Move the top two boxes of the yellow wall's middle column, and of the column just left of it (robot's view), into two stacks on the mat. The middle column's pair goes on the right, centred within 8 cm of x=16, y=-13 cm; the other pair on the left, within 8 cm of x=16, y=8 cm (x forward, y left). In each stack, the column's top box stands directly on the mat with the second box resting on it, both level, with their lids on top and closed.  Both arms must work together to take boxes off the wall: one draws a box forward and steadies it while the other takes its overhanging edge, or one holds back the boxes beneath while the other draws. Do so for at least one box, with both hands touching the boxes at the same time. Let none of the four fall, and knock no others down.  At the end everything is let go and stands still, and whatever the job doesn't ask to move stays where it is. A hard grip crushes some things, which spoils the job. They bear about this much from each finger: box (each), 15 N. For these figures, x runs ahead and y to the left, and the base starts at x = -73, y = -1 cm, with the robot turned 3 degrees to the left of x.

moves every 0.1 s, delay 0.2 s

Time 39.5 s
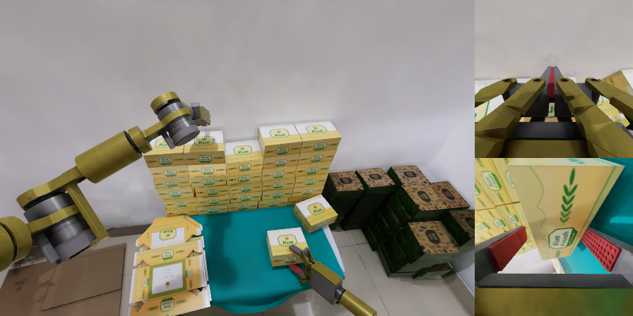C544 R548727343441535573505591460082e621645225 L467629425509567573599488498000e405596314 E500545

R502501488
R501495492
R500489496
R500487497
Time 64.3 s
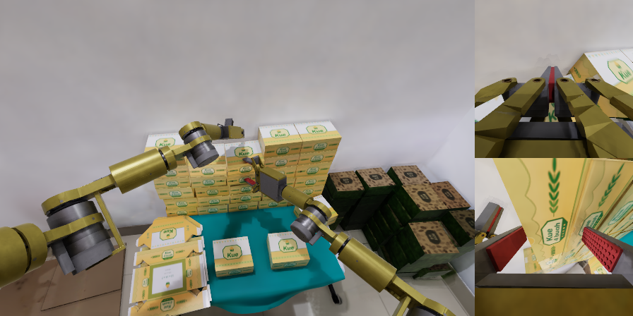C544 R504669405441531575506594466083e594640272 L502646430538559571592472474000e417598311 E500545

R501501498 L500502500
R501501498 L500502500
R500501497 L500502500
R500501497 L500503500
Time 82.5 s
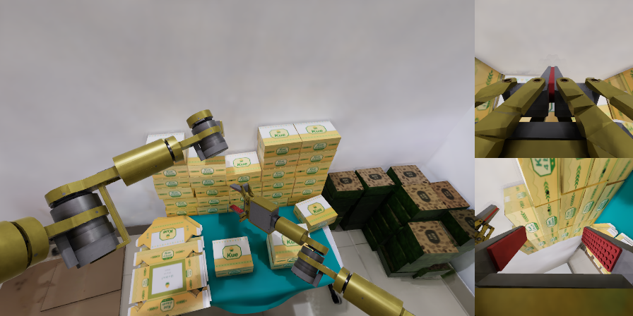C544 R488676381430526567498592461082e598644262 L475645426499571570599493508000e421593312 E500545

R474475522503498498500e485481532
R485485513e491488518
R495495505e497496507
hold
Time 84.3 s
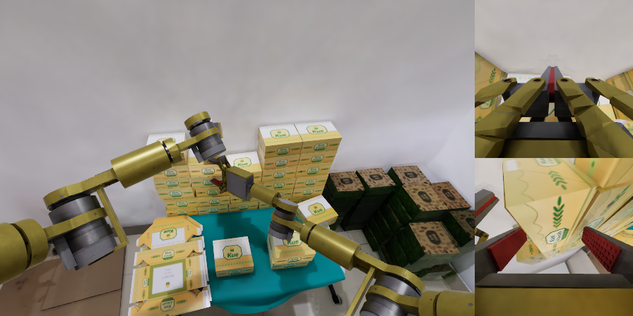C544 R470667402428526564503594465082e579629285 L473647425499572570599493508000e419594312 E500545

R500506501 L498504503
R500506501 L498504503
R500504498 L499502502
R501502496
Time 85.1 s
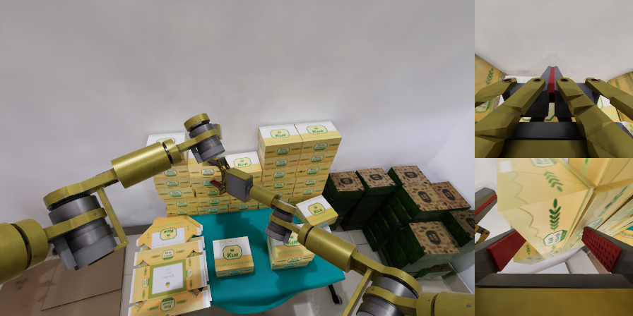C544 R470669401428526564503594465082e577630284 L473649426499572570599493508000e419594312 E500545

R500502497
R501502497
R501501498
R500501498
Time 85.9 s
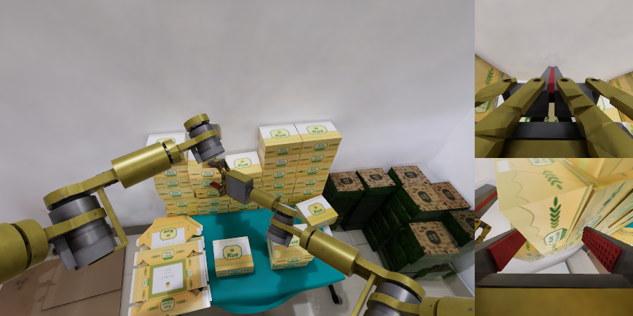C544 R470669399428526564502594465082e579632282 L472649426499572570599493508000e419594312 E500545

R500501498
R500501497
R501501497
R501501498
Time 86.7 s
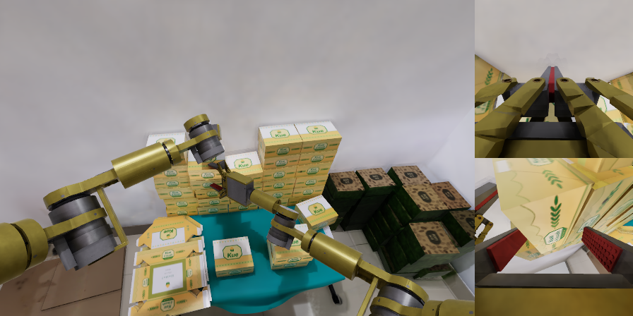C544 R470669397428526564502594465082e581633281 L472649427499572570599493509000e419594312 E500545

hold
L500506500
L500511501
L500512501500499501500
L500512500
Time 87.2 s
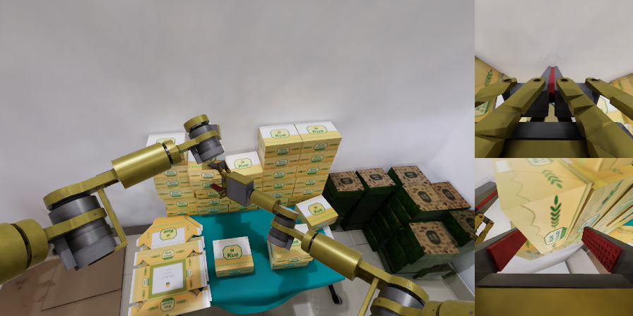C544 R470669397428526564502594465082e581633281 L472650427499571570599493508000e420594312 E500545

L500510500
L500506500
L500505500
L500507500
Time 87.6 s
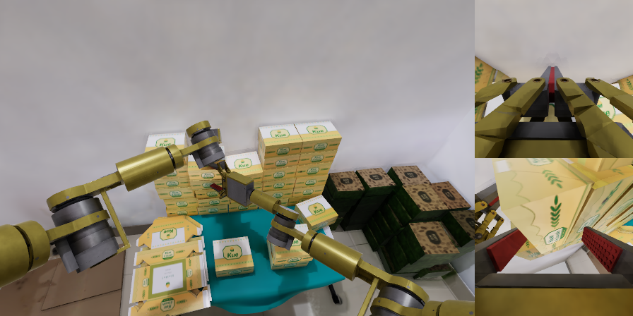C544 R470669397428526564502594465082e581633281 L472655428498572570599494509000e421595311 E500545

L500505500
L500505500
L500506501
L500505500
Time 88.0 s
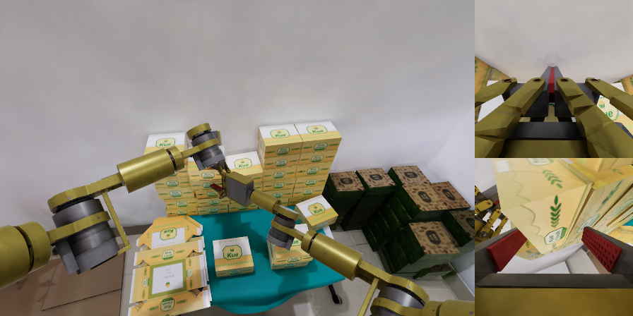C544 R470669397428526564502594465082e581633281 L472657428498572570599494509000e421595311 E500545

R500498500 L500502500
R500497500
R500496500
R500496500
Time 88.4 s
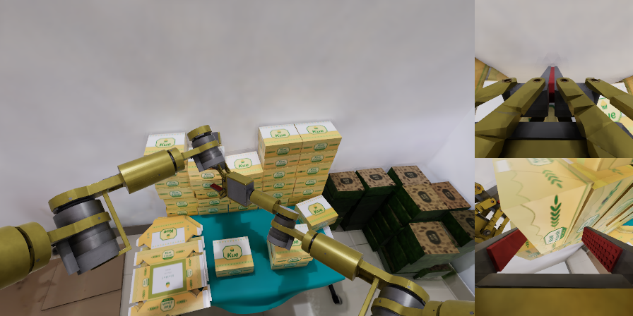C544 R470669397428526564503594465082e581633281 L472658428498571570599494509000e422596311 E500545

R500497500
hold
R500499502504499500500 L500501500
R500499503508499500500 L500502499
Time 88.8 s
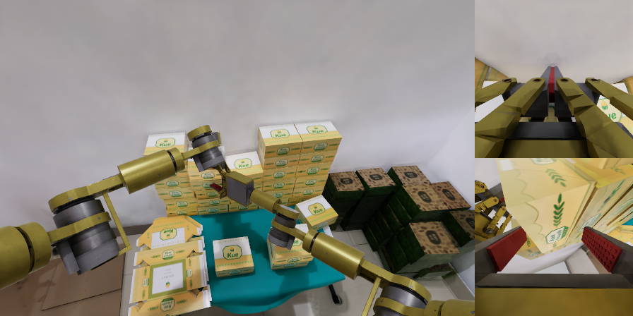C544 R470668396428526564503594465082e582633281 L472658428498571570599494509000e422596311 E500545

R499501502507500501500
R499501502505501501500
R499500503506501501500 L500502500
R499500502507500501500 L500502499
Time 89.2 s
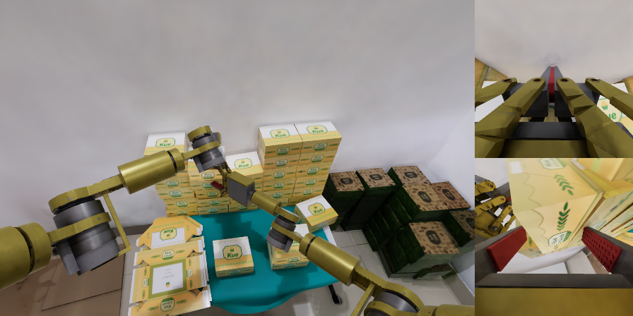C544 R471667398427519566503597475082e576634278 L472658428498571570599494509000e422596310 E500545

R499501502506500501500
R499500502506500501500 L500502499
R499499502504500501500
R500500502504500501500
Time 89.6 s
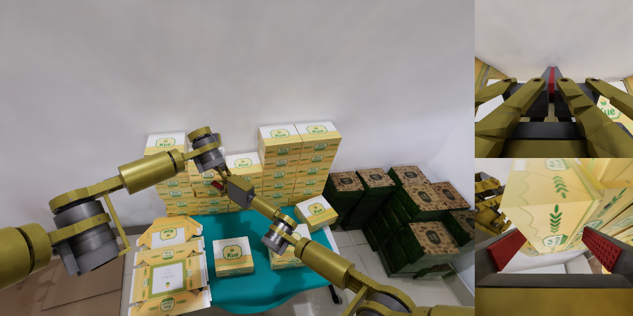C544 R471668398427512568503599486082e572633277 L472659428497571570599494509000e422596310 E500545

R500500502506500501500 L500502500
R499501502507500501500 L500502499
R499500503507500500500
R499500502504500500500
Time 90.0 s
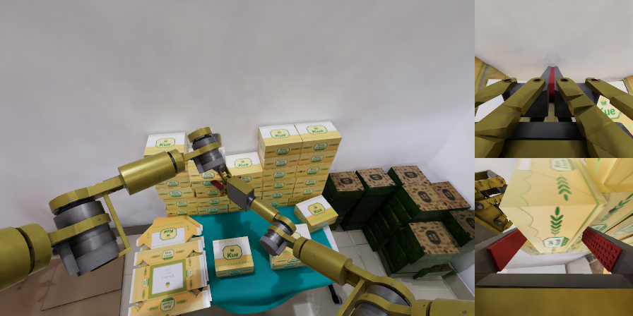C544 R470668399427505568501600494082e572630280 L472659428498571570599494509000e422596310 E500545

hold
hold
hold
hold
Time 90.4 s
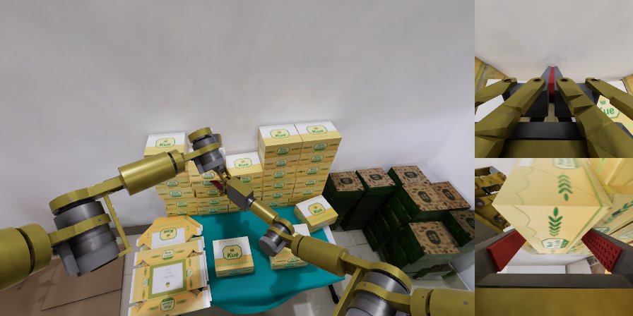C544 R470668400427501568501600499082e572627285 L472659427498571570599494509000e422596310 E500545

R500500499500500500495
R500500498500500500495
R501501498500500500495
R500501499500500500495
R500501498500500500495
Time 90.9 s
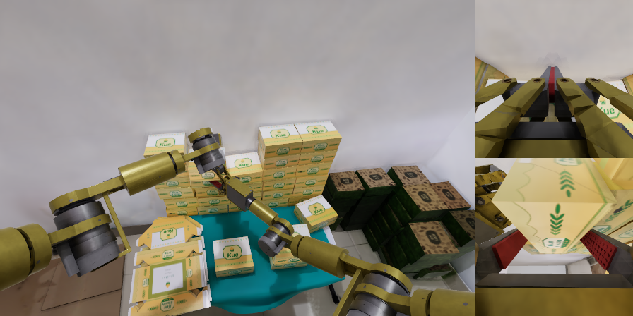C544 R469667399427501568500600499078e572627285 L472659427498571570599494509000e422596310 E500545

R500500498500500500495e508504500
R500500497e509504501
R500501497
R500501499500499500495
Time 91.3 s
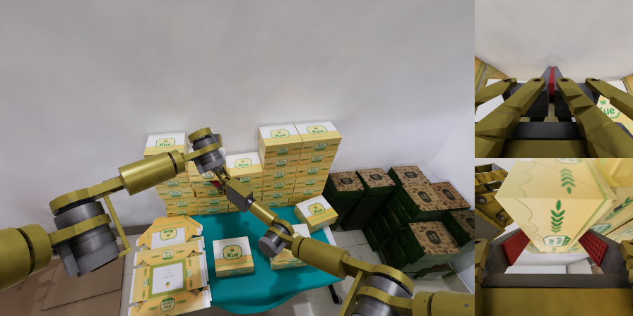C544 R469667398427501568500600499071e573628285 L472659427498571570599494509000e422597310 E500545

R500501500500500500495
R500500500500500499495
hold
hold
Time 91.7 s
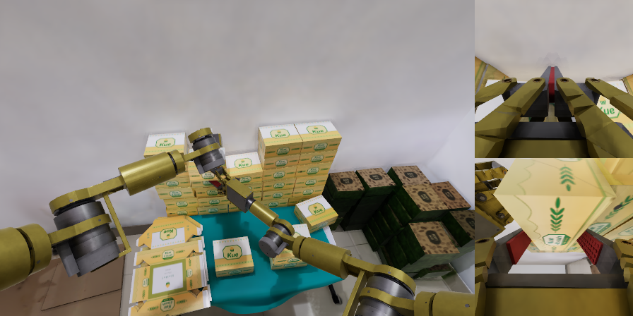C544 R469667398427501568501600499066e574628285 L472659427498571570599494509000e422597310 E500545

hold
hold
hold
hold
hold
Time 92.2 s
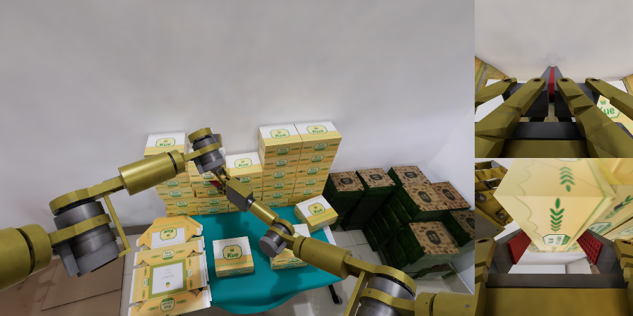C544 R469667398427501568501600499066e575629285 L472659427498571570599494509000e422597310 E500545

L500495500
L500489500
L500489500
R500500497 L500489500
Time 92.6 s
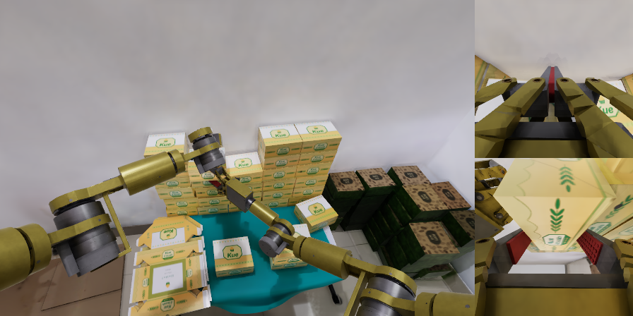C544 R469667398426501568501600499066e575629284 L472658427498572570599494510000e421596310 E500545

R501499495 L500487501
R501499494 L500486501
R501498491 L500491497
R502496488e514512489 L501496494
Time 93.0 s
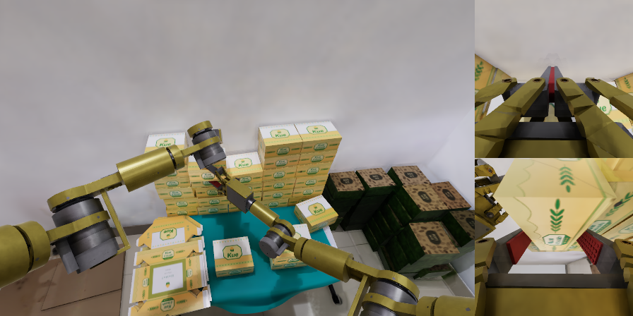C544 R469666397427501568501600499066e576631282 L473653426498572570599494509000e421595311 E500545

R503496487e514512488 L501498493
R502496486 L501498493
R502496489 L500498495
R502499488 L501497492
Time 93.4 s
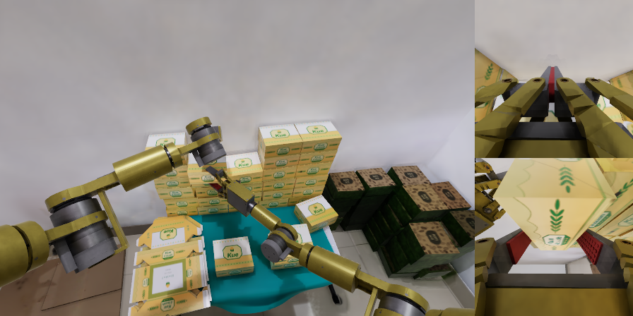C544 R470664392427501568501600499066e581636277 L473650424498572570599493510000e420596311 E500545

R502501487 L501496489
R502501486 L502496489
R502500486 L502495488
R502501491 L501497492
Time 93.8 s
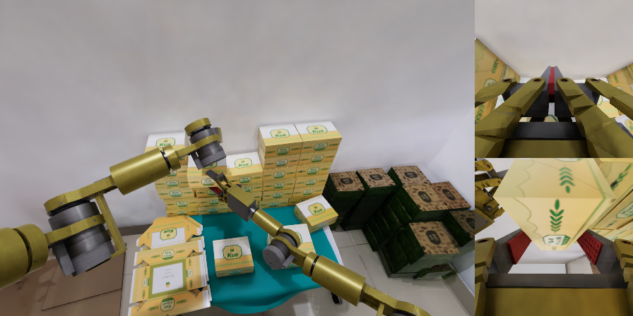C544 R471663386427501568501600499066e583639270 L473648421498572570599494509000e418598310 E500545

R501501491 L501497492e501509496
R501501488 L501496489e501510495
R502501487 L501497489
R502501488 L501497491
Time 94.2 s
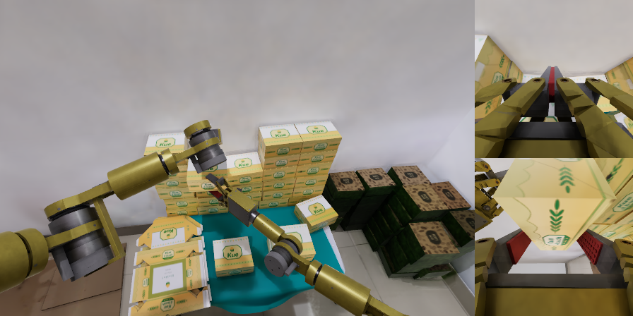C544 R471663382427501568501600499066e583642265 L473646416497571570599494510000e417601309 E500545

R502501490 L501497492
R501501494 L501498495
R501497493 L501496495
R501493490e504504490 L501492492
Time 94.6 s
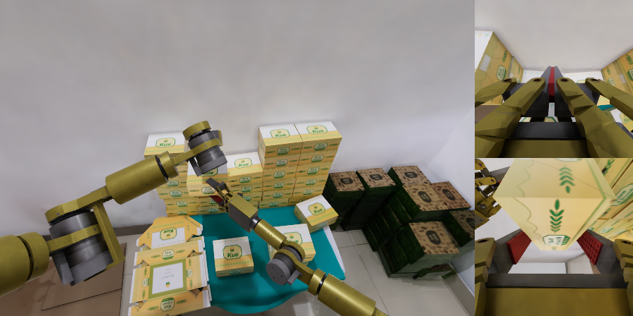C544 R472663377427501568501600499066e584644259 L474644412498572570599493510000e417603308 E500545

R501493489 L501491491
R501496493 L501495495
R501497493 L501495494
R501494490 L501492491
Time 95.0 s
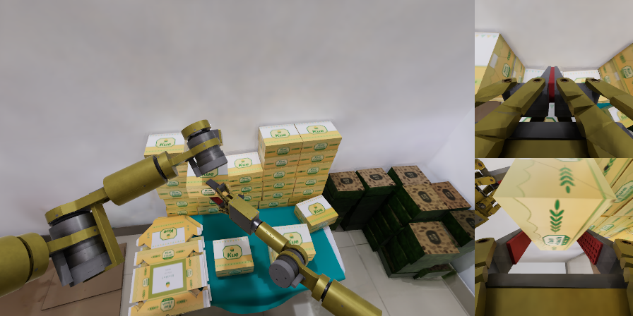C544 R473661374427501568501600499066e585645255 L474641409498572570599493510000e417603308 E500545

R502493489 L501491491
R501496493 L501495495
R500500498
hold
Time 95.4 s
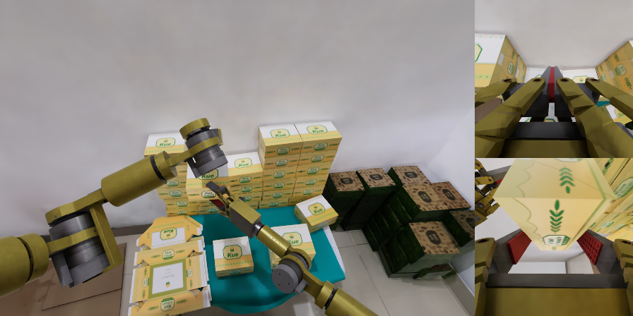C544 R473659370427502568501600499066e586647250 L475638406498572570599493510000e417604308 E500545

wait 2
R507514491497499500500e509503494
R522549467490498499500e530507480
R538581438482496498500e550508464
R546591418477495499500e562504457
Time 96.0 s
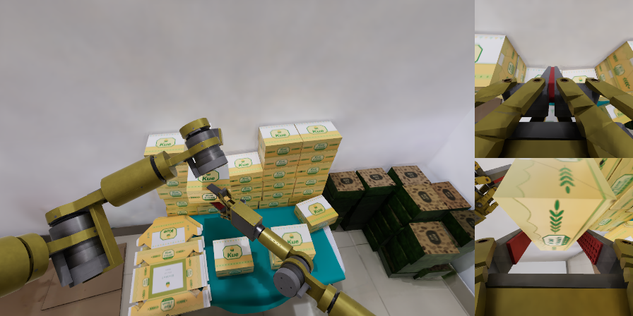C544 R476663366426504567501600495066e590647247 L475638406498572570599493510000e417604308 E500545

R543579418479495498500e557498460
R528549442487496498500e537496474
R511519476495498499500e514498489
R502504495
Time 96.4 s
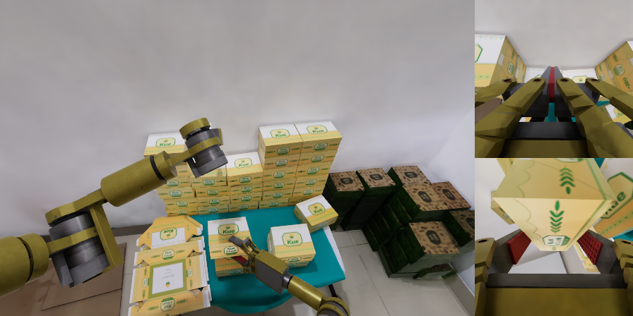C544 R493697334422525558505594466066e611648232 L475638406498572570599493510000e417604308 E500545

hold
hold
hold
R499504505
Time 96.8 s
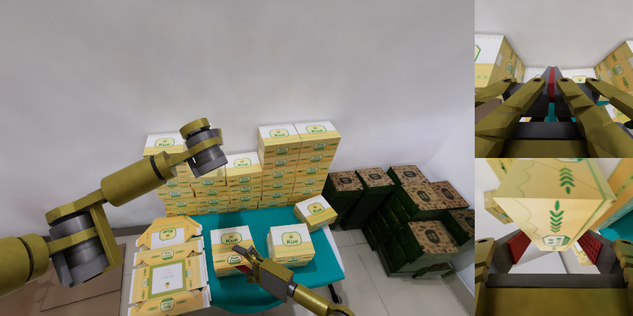C544 R495700331422527556506593463066e614648231 L475638406498572570599493510000e417604308 E500545

R499508510
R499509511
R498508511500501500500
R498508511e494501510
R498508511
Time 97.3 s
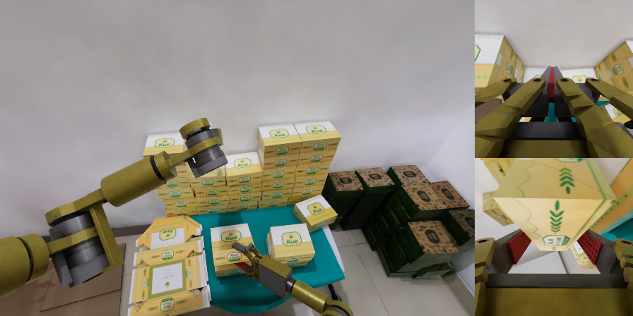C544 R494702335422527556506593464066e614648236 L475638406498572570599493510000e417604308 E500545

R499508506
R500509501
R500507500500500500518
R500503500500500499518
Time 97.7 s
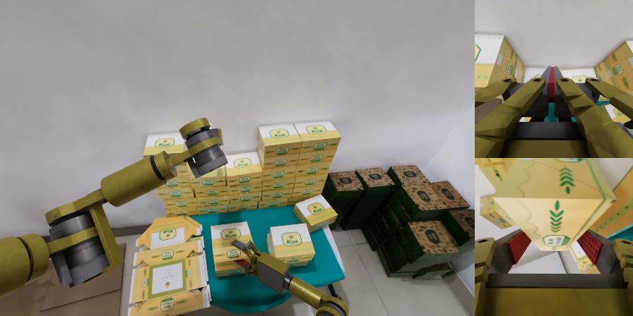C544 R494706338422526557505593464066e612648240 L475638406498572570599493510000e417604308 E500545

R500505499500500500514
R500507499
R500508498
R500507498
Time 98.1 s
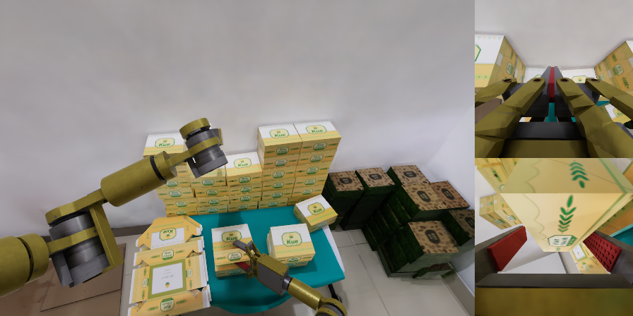C544 R494708338422526557505593464082e612648241 L475638406498572570599493510000e417604308 E500545

R500507498
R500507498
R501504494
R501501489
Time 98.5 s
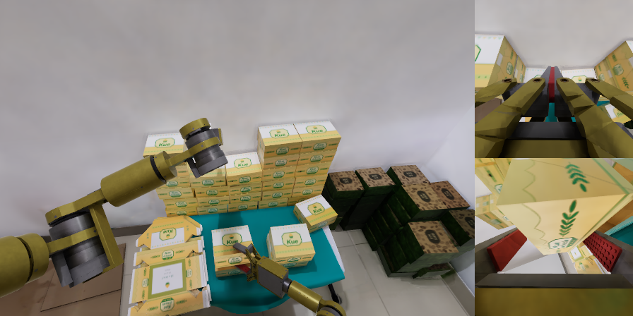C544 R494711337422526557505593464082e612648242 L475638406498572570599493510000e417604308 E500545

R502502487
R502501487
R502501487
R502501487
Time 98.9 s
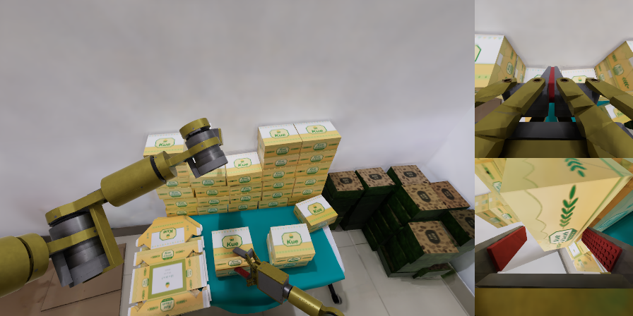C544 R494711333422526557504593463082e612648239 L475638406498572570599493510000e417604308 E500545

R501495492
R500489496
R501487497
R501487498
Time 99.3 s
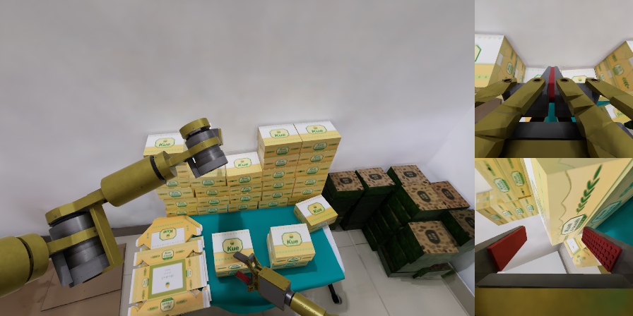C544 R494709329422526557504593463082e613648234 L475638406498572570599493510000e417604308 E500545

R500487498
R500487497
R501487497
R501488498
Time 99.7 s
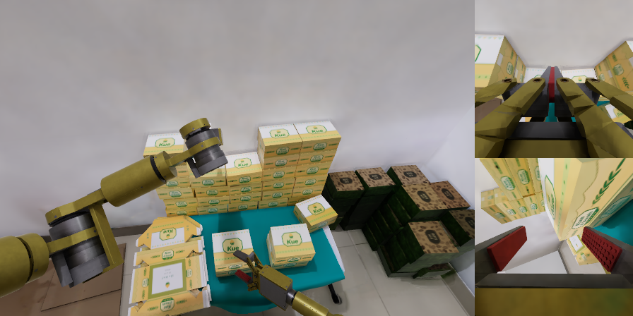C544 R495704327422526557504593463082e613648229 L475638406498572570599493510000e417604308 E500545

R500488498
R500487498
R501487498
R501487498
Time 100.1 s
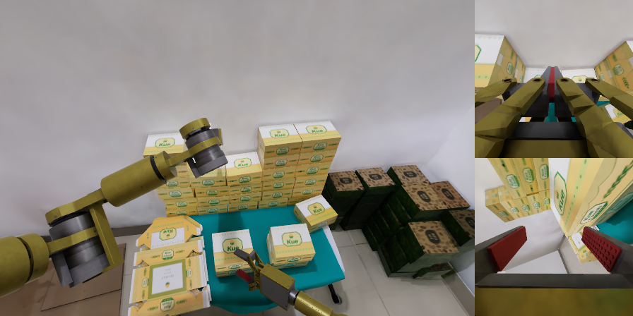C544 R495698326422526557505593463082e614647225 L475638406498572570599493510000e417604308 E500545

R500493498
hold
hold
hold
